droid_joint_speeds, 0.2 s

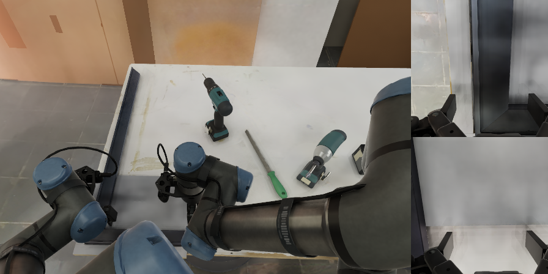R joints -23 -106 -126 -39 90 -23, 303 60 10, -1 -1 -100, 100 -2 -1, 87. L joints -47 -67 -157 -46 90 43, 246 357 28, 0 -1 -100, 0 -100 1, 87. Camera -49 21 867, 60 1 -80, 1 -100 0

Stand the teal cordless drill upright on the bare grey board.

[0.00, 0.15, 0.02, -0.17, 0.00, 0.00, 0.01, 0.00, 0.16, 0.08, -0.24, 0.00, 0.00, 0.00]
